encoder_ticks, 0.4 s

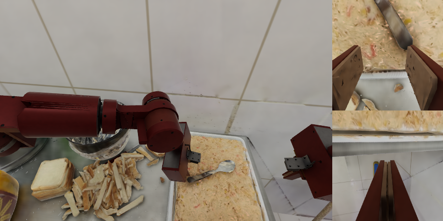R joints 72 74 -63 -102 138 41 -41, 478 -338 158, 17 7 -98, 98 -14 16, 0. L joints -39 106 17 -68 -113 59 25, 534 -68 103, 7 -30 -95, -97 20 -14, 36. Base. Camera 271 -2 570, 75 0 -66, 0 -100 0
2871,2895,1334,886,3613,2515,1587,0,1602,3249,2242,1280,766,2721,2328,36,0,0,2048

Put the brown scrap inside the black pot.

2871,2895,1334,886,3613,2515,1587,0,1634,3247,2232,1358,746,2875,2686,36,0,0,2048
